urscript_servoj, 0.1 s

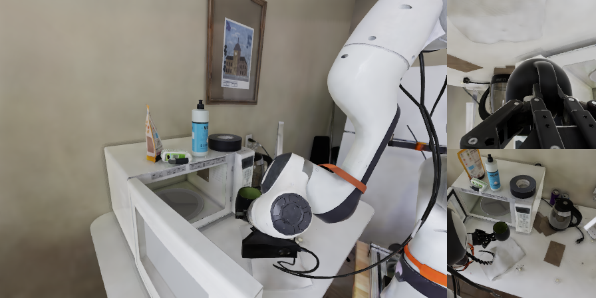R joints 8 4 20 -153 -84 125 150, 433 47 156, 50 -63 -59, 78 63 -1, 19. Camera 193 550 544, 57 -77 -28, -79 -61 4
servoj([0.1381, 0.0612, 0.3500, -2.6743, -1.4738, 2.1821, 2.6239])
rq_move(201)

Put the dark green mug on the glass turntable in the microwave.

servoj([0.1365, 0.1338, 0.3475, -2.5889, -1.5897, 2.2528, 2.5858])
rq_move(255)
